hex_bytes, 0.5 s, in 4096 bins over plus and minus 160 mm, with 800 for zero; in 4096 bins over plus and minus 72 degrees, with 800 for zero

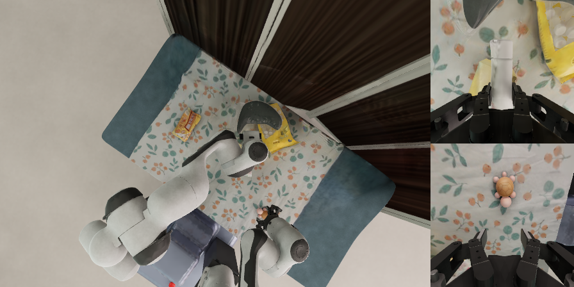R 213 1066 -274, -15 98 9, -61 -2 -79, 55. L 146 1123 9, 1 100 1, 100 -1 2, 28. Camera 1217, 0 100 4, 100 0 0

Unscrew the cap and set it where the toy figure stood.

3BC7D351E7E16C087E59E71165B5BD73F7EBA43FEA
